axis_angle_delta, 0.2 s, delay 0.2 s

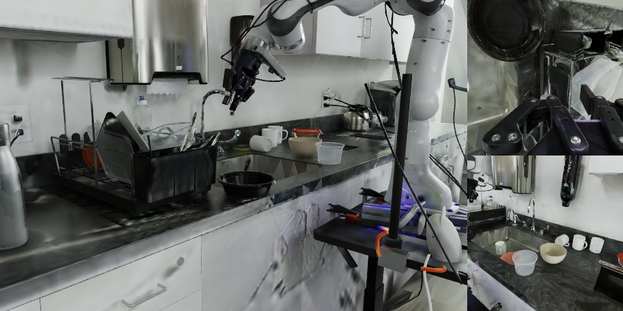R 417 428 267, 7 51 -86, -2 86 51, 32. Camera -403 1349 353, 65 -74 -20, -75 -66 1

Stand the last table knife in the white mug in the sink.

position: -0.9 7.1 2.4; rotation: 0.25 0.93 0.26 5.4; gripper: 3.2
